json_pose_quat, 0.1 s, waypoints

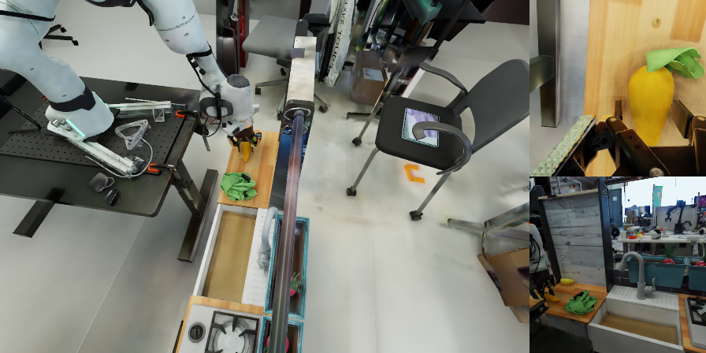R 535 125 16, 0 0 -100, 98 19 0, 52. Camera 738 -485 817, -10 52 -85, 98 20 0
{"arm": {"position": [0.535, 0.125, 0.016], "rotation": [0.002, 0.638, 0.770, 0.001], "gripper": 0.052}}

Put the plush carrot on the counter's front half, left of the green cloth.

{"arm": {"position": [0.534, 0.125, 0.022], "rotation": [0.001, 0.641, 0.768, 0.000], "gripper": 0.063}}
